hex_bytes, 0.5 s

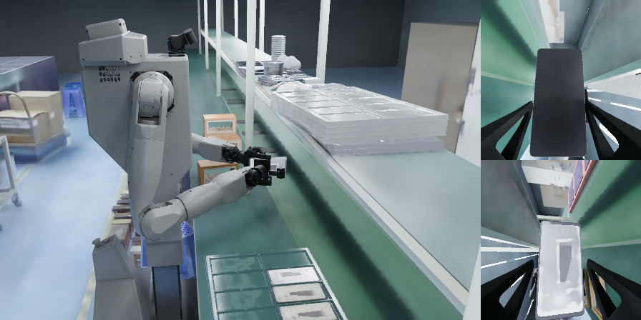R 127 672 1752, 45 11 89, 2 99 -13, 90. L 102 678 1788, 69 0 -73, 0 -100 0, 85. Camera 882, 0 34 94, 100 0 0

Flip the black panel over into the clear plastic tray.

7E28198D08038047FC0017FC7FE802800800800226
